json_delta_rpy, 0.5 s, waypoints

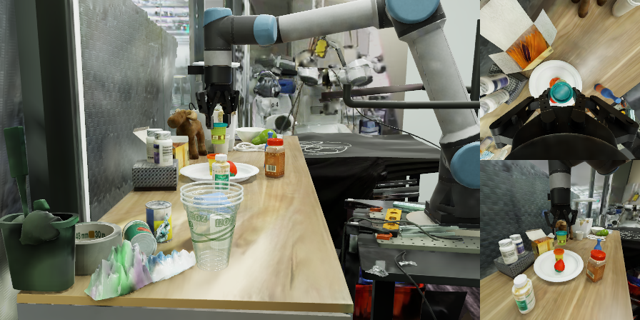R 672 10 146, 0 0 -100, -71 -70 0, 48. Camera 521 1357 307, 7 -98 -19, -100 -7 0

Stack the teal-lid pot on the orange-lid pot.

{"arm": {"position": {"x": 4.6, "y": 18.8, "z": -28.0}, "rotation": {"roll": 0.0, "pitch": 0.1, "yaw": 0.0}, "grip": 0.09}}
